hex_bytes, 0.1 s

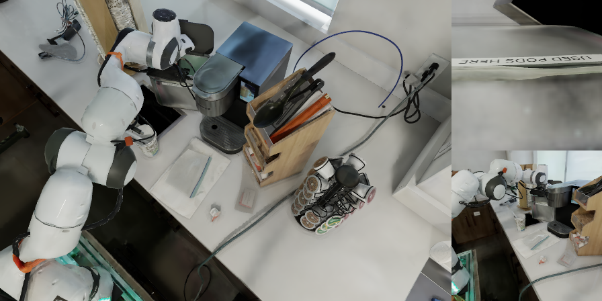R -215 948 802, -8 99 9, -98 -10 18, 34. Camera 1056, 0 89 46, 100 0 0

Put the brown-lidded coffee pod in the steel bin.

7FE801828800800800FEC
